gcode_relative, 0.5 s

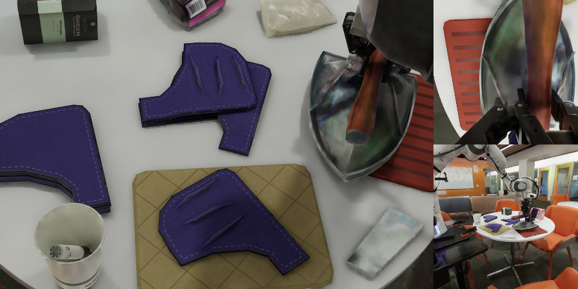R 693 -144 134, 3 0 -100, 35 94 1, 31. Camera -14 191 871, 60 -9 -79, -5 -100 8

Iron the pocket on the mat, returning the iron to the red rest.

G91 G1 X-38.3 Y55.9 Z-2.1 A0.0 B0.0 C0.0 S0.2
